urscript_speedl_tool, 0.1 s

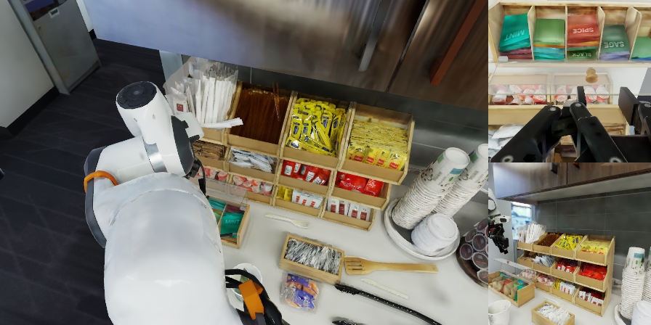R -163 667 513, 5 97 25, -96 -3 29, 40. Camera 947, 1 77 64, 100 -1 0

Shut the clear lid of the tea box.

speedl(in_tool([0.004, -0.004, -0.003, -0.01, -0.03, 0.01]), a=5)
rq_move(141)
